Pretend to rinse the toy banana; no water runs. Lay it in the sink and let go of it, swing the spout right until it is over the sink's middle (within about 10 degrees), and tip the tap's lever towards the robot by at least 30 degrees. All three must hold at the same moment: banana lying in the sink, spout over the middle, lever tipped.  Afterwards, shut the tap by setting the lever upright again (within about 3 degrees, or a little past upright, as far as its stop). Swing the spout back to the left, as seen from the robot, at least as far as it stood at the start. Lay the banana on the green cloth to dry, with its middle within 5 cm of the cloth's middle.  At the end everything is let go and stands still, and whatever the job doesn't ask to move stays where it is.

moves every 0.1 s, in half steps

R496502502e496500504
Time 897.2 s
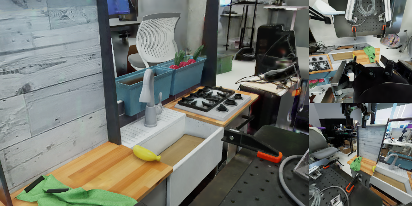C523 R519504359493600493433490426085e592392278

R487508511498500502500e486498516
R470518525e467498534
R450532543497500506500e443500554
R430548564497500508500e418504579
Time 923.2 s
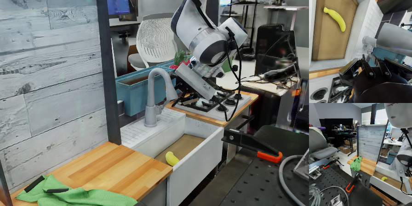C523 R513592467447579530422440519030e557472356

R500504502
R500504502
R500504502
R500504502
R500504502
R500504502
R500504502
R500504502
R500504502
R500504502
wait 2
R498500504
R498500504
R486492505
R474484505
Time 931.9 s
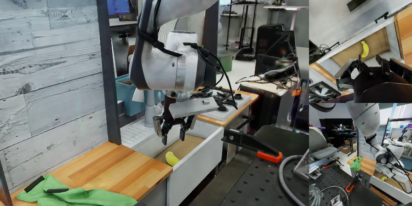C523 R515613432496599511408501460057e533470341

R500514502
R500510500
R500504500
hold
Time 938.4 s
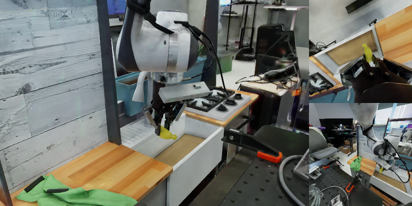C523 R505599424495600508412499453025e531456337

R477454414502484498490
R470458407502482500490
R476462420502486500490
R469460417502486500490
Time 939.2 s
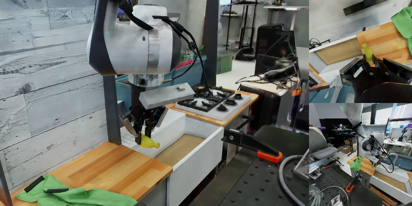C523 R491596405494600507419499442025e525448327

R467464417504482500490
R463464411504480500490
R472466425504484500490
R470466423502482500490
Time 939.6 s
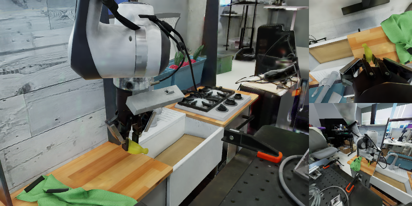C523 R483595395494600507423499436025e522446322

R470466421502482500490
R463466415502480500490
R474466428502484500490
R472466425504484500490
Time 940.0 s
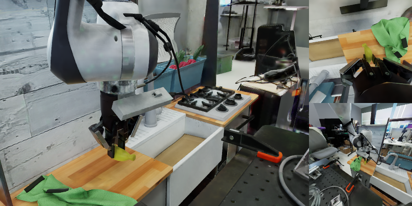C523 R476594387493600506428499431025e520444318

R470466423504484500490
R465466415504482500490
R474468428502486500490
R472468427502486500490
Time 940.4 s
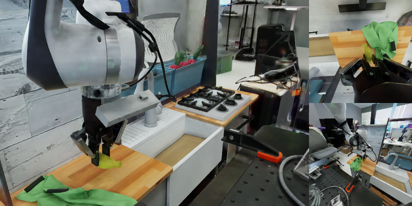C523 R468593377492600505434499425025e517443312

R470470425502486500490
R465470417502484500490
R475470430502488500490
R472480428502486500490
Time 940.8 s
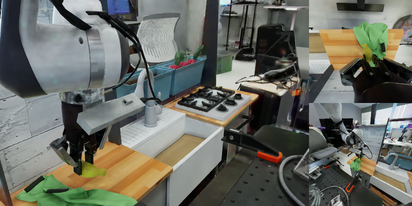C523 R460592368492600505440499420025e515443307

R471490431502486500490
R471496435502486502490
R479514452504490502490
R489526473504494502490
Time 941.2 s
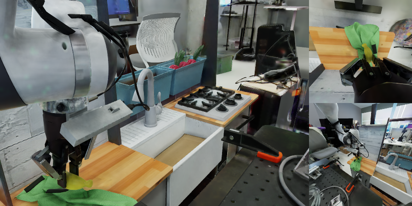C523 R455593359492600504445498417025e514443304

R499534492
R502536502
R500530504
R498524502
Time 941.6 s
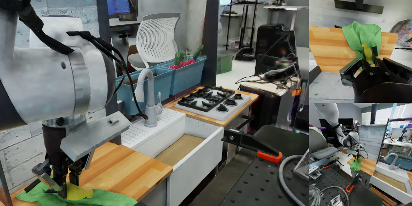C523 R455599358493600504446500416025e512447304

R498518500
R500514500
R500512500
R500512500
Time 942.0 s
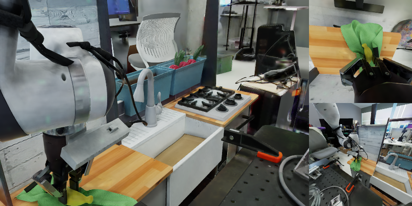C523 R454603358493600505446500416025e511451304

R500506500
R502500500
R502496500
R504496500
R504496500
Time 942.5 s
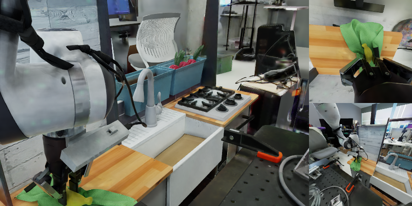C523 R454603359492600505446500416025e511452305

R504496498
R506496497
R508496497
R508496497
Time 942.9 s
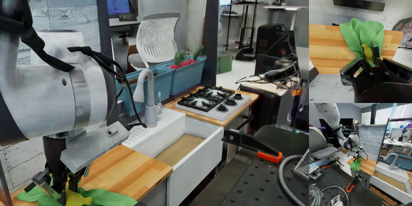C523 R454603359491599506446500416025e511452305

R508496495
R508496495
R508494495
R508494495
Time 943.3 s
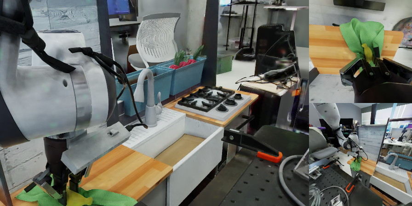C523 R454604359491599506445500416025e511452305

R506494495
R502494496
R500496498
R496496498
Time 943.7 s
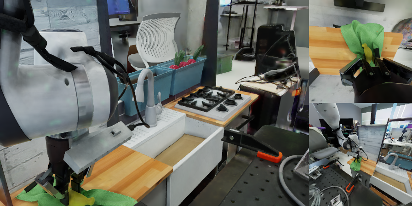C523 R455603359491599506446500416025e512451305

R496496498
R496496498
R496498500
hold
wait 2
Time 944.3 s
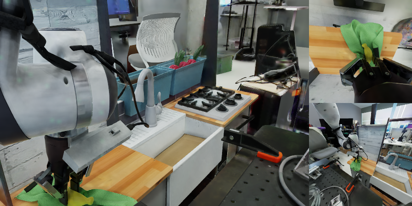C523 R455603358491599506446500416025e512451305

R500500500500500500528
R500500500500500500528
R500500500500500500528
R500500500500500498519
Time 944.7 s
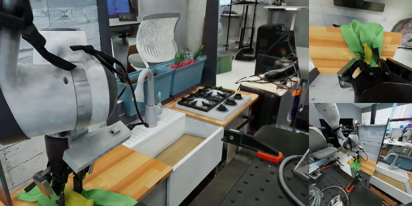C523 R455603358491599506446500416045e512451305

R500500500500500498511
hold
hold
hold
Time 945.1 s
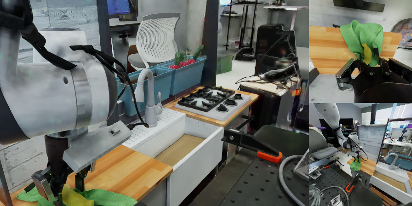C523 R455603358491599505446500416052e512451305

hold
hold
hold
hold
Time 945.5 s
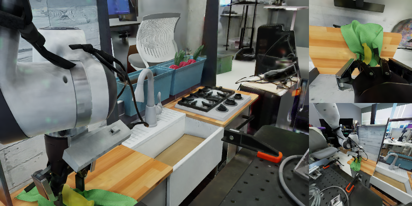C523 R455603358492600505446500416052e512451305

hold
R500474500
R504448498
R511412493500502500505
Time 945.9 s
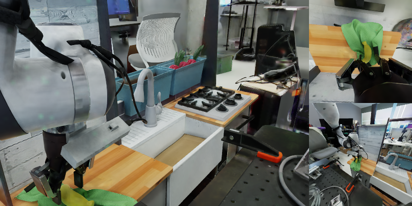C523 R454601359492599506446500416052e512450304

R520386484498502500505
R537368472498502500519
R552360460498502498515
R560370456498500498525
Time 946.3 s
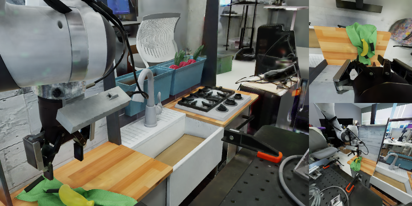C523 R455583358490599506446500416071e516436299

R564382455498500498516
R552422462500500498513
R541454474500500496507
R531482485
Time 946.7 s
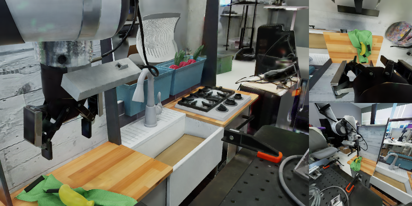C523 R460571354490599505445499416085e523424295

R521496492
R516500496
R512500499
R508498499
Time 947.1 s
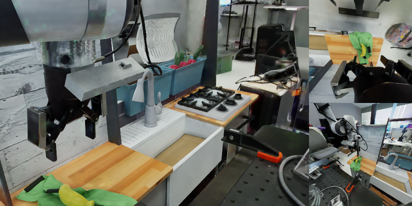C523 R462571353492600505445500416085e523423295

R504496500
R502494500
R500494500
R498496502
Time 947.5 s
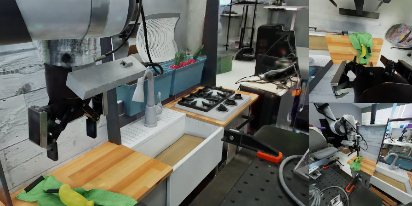C523 R462570353492600505446500416085e524422295

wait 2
R498504502
R498504502
R498504502
hold
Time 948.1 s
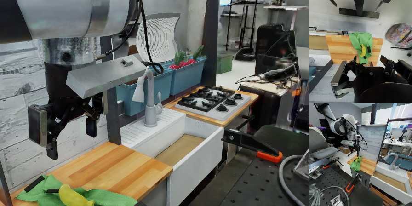C523 R462570353492600505446500416085e524422295

hold
hold
hold
hold
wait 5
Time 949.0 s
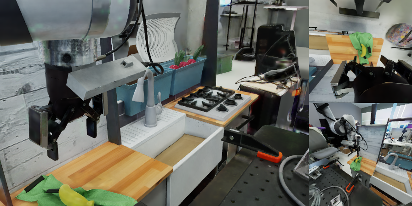C523 R463570353492600506446500416085e524422295

hold
hold
hold
hold
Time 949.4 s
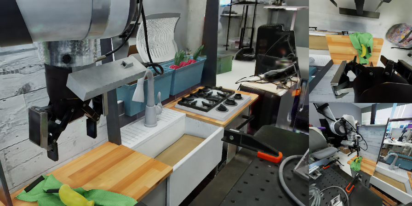C523 R462571353492600506446500416085e524423295

hold
hold
hold
hold
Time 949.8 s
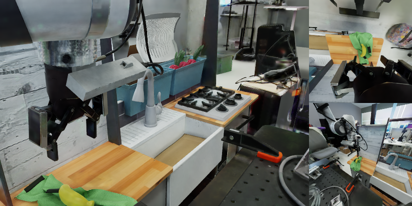C523 R462571353492599506446500416085e524423295

hold
hold
hold
hold
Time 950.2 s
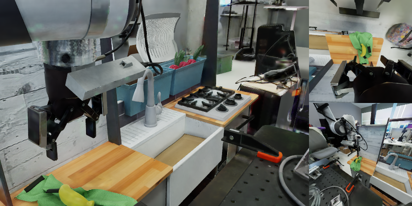C523 R462570353492599506446500416085e524423295

done
